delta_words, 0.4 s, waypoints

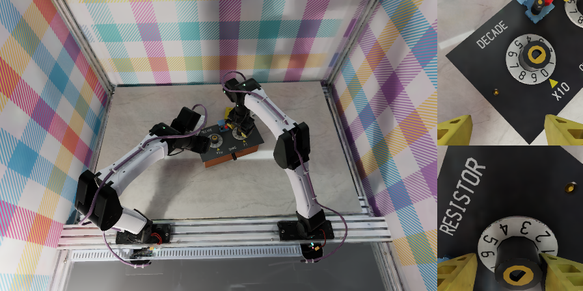R 78 839 551, -4 100 0, 79 3 -62, 49. L -82 789 464, 28 86 43, 91 -10 -40, 55. Camera 959, -1 87 49, 100 1 0

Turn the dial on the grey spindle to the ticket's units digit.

R right 7 up 1 near 2 cw 2 tipright 2 close 1 L right 0 open 1
